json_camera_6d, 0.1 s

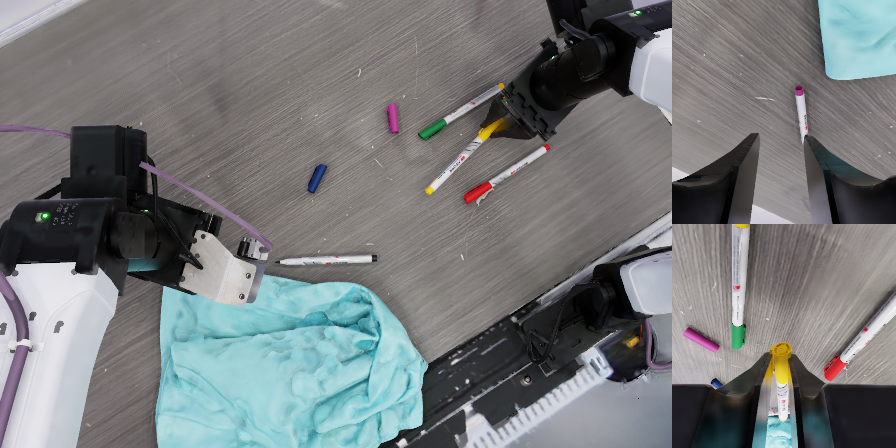R 208 -131 742, -19 4 98, 69 72 10, 13. L -204 12 663, 12 5 99, -30 95 -1, 35. Camera 759, 0 -19 -98
{"right": {"position": [0.208, -0.131, 0.742], "rotation": [0.699, -0.695, 0.169, 0.689, 0.718, 0.104], "gripper": 0.013}, "left": {"position": [-0.204, 0.012, 0.663], "rotation": [0.946, 0.295, -0.132, -0.300, 0.954, -0.015], "gripper": 0.035}}

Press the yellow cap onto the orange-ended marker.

{"right": {"position": [0.236, -0.152, 0.747], "rotation": [0.788, -0.611, 0.072, 0.612, 0.791, 0.020], "gripper": 0.000}, "left": {"position": [-0.240, 0.009, 0.690], "rotation": [0.964, 0.257, -0.073, -0.262, 0.962, -0.073], "gripper": 0.035}}
